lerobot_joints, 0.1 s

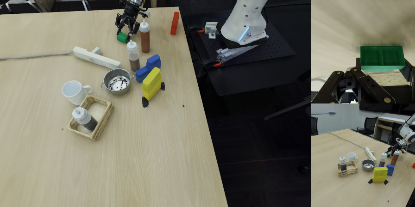R joints -32 41 6 -118 86 139 -152, 573 -142 24, 52 51 -68, -70 71 0, 63. Camera 548 592 621, -10 -44 -89, -98 21 1
{"j1.pos": -32.0, "j2.pos": 40.9, "j3.pos": 6.4, "j4.pos": -117.7, "j5.pos": 85.7, "j6.pos": 139.5, "j7.pos": -151.5, "grip.pos": 72}

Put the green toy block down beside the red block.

{"j1.pos": -31.7, "j2.pos": 40.2, "j3.pos": 6.4, "j4.pos": -118.4, "j5.pos": 86.0, "j6.pos": 140.1, "j7.pos": -151.2, "grip.pos": 100}
